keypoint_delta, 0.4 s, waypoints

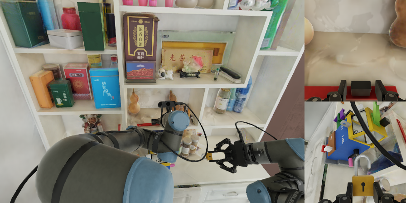R 282 558 504, -70 59 42, -5 -62 78, 32. L 71 537 726, -12 59 80, 99 0 15, 46. Camera 817, 2 50 87, 100 -3 0

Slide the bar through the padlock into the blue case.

R500500500498480525502519476 L500502502505499500496499499
